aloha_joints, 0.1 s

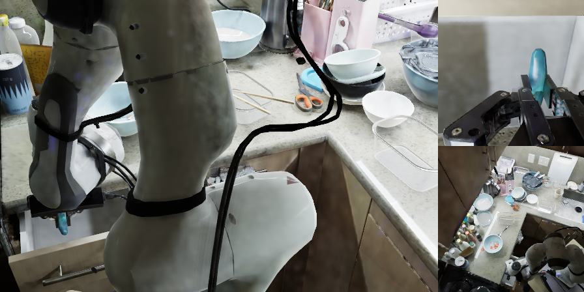R joints 35 29 11 -141 -29 179 44, 302 398 -45, 6 16 -99, -49 86 12, 20. Camera -387 -75 784, 76 14 -63, 18 -98 0
[0.602, 0.507, 0.194, -2.453, -0.499, 3.117, 0.770, 0.22]

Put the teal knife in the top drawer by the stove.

[0.813, 0.611, -0.017, -2.452, -0.522, 3.317, 0.812, 0.00]
